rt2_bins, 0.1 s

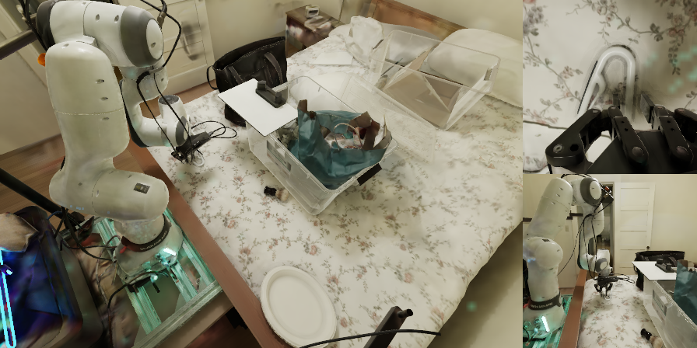R 271 318 21, -1 5 -100, -99 -16 0, 34. Camera 88 -426 901, 36 43 -83, 77 -64 0

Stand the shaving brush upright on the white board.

0 133 119 138 132 124 114 157
